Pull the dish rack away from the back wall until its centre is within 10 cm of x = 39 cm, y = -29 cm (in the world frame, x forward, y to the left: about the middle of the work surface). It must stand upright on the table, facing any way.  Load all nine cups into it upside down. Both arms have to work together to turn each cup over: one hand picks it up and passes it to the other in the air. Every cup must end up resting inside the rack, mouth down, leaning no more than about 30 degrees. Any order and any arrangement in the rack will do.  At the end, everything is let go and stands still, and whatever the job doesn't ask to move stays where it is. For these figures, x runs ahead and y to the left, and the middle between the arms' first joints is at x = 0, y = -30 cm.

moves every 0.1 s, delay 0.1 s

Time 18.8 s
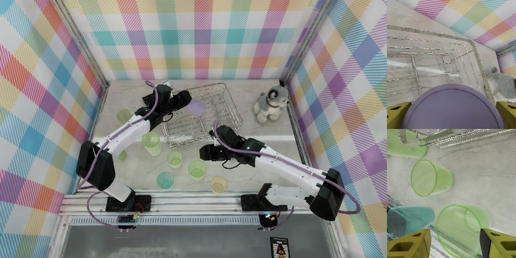C560 R511700333444579525582549528039 L486682398543552574581441494065

R515522494511484464500 L491525544496510548490
R514518498510484467500 L491523539495510545490
R513513501508486473500 L490520532495509538490
R512510501506487477500 L490517527496507533490
R508507500504490484500 L493510520498505523490
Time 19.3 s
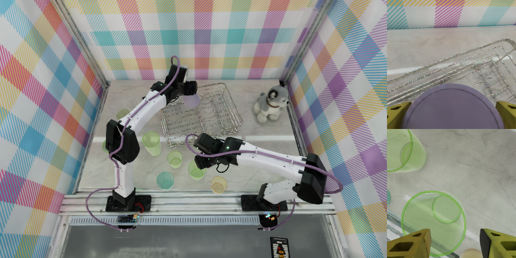C560 R509706331472592527585511552039 L489684419523567571597488480065

R504505498502493490500 L498502517501504515490
R504504497501496493500 L497503510500502509490
R506504497500498495500 L495506505499501507490
R507503498500499495500 L493510502498499505490
R508503498500500495500 L494513502497498505490
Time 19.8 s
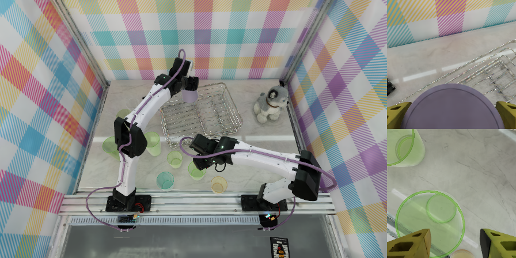C560 R508706331474593527582506557039 L490681423521567572597498474065

R508503498500500495500 L494513502497498504490
R508503498500500495500 L494512503498498504490
R507503498500500496500 L495511502498498503490
R505502499500500497500 L495507502
R503502499 L496503502
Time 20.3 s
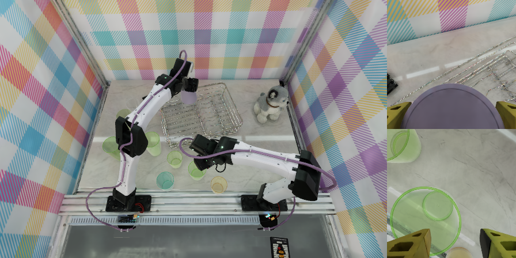C560 R510706330477593527582504557039 L489684423518569570597500475065

L497500501
L499499501
hold
L501498500
L502498500
L501499500
hold
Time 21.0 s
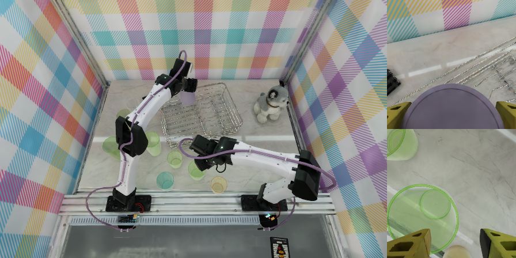C560 R510707330478594527582502557039 L488685424517569570597501476065

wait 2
R495505503500500502500 L505502506504500498490
R490510506501500504500 L509504512507499497490
R489517507501500504500 L510516512507500497490
R490523507501500504500 L508528510506500497490
R493527506 L504539506503500498490
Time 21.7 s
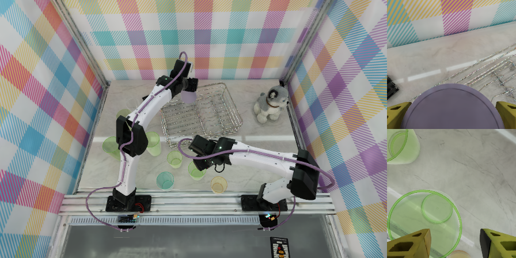C560 R509709331477593528582503558039 L489688426517567572597501476065

R494527507 L503538504503500498490
R494525507500500503500 L503526504504500497490
R494525506500500503500 L504521504505500497490
R498522504500501502500 L502516501503500498490
R503519502499501500500 L501516498501500499490
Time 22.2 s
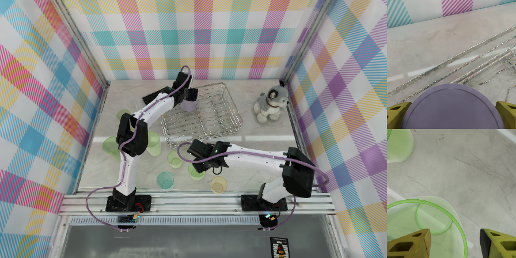C560 R508718331478594527581502558039 L489704425516569571597502476065

R503513502 L500510499
R502509502 L501506499
R501508503 L501503500
R502508502 L501503500
R502508502 L500504499
